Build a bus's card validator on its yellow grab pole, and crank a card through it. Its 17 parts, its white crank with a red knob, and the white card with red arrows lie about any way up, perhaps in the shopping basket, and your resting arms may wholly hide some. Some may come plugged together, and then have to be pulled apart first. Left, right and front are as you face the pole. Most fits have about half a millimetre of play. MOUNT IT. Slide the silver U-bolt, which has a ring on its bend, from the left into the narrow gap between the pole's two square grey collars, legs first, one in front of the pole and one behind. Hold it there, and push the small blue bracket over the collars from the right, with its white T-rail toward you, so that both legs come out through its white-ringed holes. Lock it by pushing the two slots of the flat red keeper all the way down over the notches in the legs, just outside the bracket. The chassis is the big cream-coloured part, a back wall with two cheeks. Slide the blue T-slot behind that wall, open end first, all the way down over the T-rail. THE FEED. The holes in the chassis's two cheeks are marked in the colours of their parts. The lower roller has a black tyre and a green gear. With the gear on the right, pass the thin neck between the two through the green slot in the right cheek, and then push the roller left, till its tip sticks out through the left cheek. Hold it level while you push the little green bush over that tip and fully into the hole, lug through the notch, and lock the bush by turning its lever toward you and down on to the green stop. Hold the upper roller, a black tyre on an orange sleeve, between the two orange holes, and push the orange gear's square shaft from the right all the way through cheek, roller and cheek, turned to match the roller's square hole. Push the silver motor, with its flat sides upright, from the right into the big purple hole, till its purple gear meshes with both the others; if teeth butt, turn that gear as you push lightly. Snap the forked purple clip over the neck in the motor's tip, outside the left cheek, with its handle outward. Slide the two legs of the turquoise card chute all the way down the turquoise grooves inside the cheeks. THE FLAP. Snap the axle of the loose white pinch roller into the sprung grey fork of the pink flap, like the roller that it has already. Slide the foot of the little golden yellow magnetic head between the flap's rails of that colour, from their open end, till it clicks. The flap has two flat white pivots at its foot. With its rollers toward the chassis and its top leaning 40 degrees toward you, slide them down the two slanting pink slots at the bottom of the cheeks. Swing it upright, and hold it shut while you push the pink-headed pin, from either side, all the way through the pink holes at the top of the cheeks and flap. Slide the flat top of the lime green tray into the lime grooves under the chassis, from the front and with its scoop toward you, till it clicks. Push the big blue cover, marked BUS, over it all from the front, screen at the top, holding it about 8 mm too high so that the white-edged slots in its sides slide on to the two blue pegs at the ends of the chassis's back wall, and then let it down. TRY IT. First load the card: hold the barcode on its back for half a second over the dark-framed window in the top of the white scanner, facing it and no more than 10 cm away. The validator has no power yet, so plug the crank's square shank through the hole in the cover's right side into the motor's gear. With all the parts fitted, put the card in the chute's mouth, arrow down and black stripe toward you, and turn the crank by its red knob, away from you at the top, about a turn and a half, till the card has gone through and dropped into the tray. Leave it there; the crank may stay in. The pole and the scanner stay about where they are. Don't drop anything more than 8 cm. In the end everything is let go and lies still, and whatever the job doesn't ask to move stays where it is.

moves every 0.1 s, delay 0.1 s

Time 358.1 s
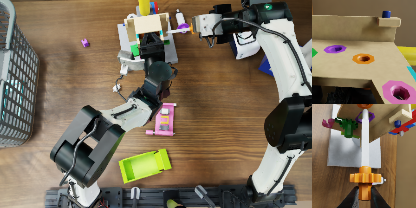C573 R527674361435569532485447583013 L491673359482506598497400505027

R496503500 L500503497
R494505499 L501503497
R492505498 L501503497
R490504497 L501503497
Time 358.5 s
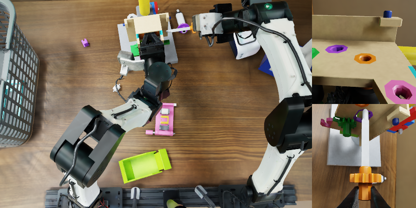C573 R527674362436569532486448584013 L491674358483506598497400505027

R489503497 L501503497
R489503497 L501503497
R490503498 L501503497
R492503498 L501503498
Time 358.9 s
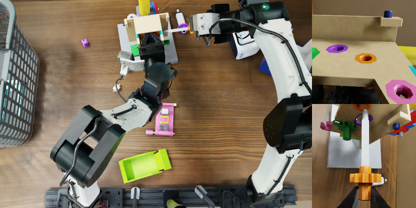C573 R525674362435569532486448585013 L491674358483506598497400505027

R494503498 L500501498
R495503498
R494503498
R495503498
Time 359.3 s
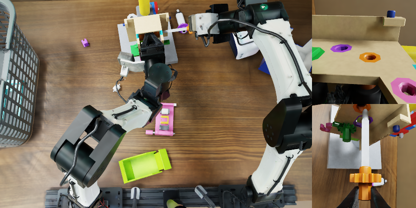C573 R525674361436569532486448584013 L491675358483506598497400506027

R497504498
R500503498
R501504499
R500504498
R500504498
R500503498
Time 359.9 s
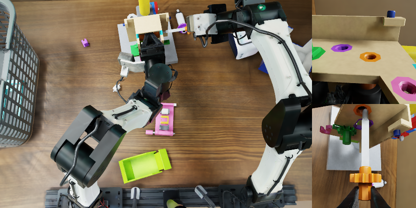C573 R524674361436570532485448584013 L491675358483506598497400506027

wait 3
L500499501
R499499499 L499498502
R498500498 L499498502
R498500498500499500490 L499498503501499500490
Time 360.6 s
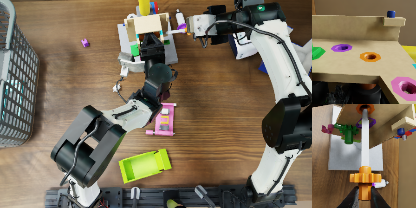C573 R524675361436570531485449585013 L491675358483506598497400506027

R498499499 L499498502
R497499499 L499498502
R495499499 L499498503
R494499498 L499498503
R493499498 L499498502
R492499498 L499498502
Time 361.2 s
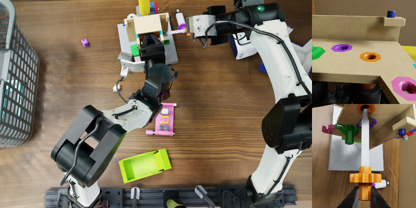C573 R524675361436570531485449585013 L491675358482506598497400505027

R491499498 L499498502
R489499498 L499498502
R487499497 L499498502
R486499497 L499498502
